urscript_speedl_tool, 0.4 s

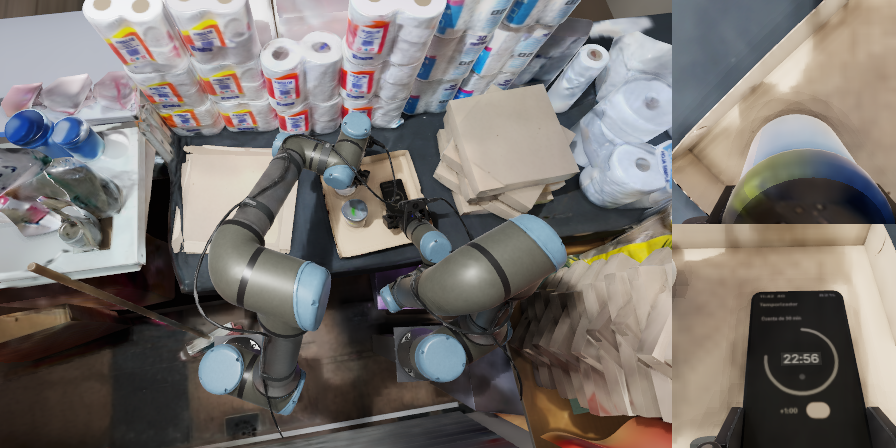R 236 1180 396, -15 77 63, 97 0 23, 81. L 52 1131 484, -3 100 -5, 89 0 -46, 82. Camera 1381, 2 96 28, 100 -2 0

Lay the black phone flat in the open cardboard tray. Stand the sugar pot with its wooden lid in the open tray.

speedl(in_tool([-0.011, 0.000, 0.012, 0.00, 0.00, 0.00]), a=5) # right
rq_move(138) # right
speedl(in_tool([0.000, -0.001, 0.020, 0.00, 0.00, 0.00]), a=5) # left
rq_move(134) # left
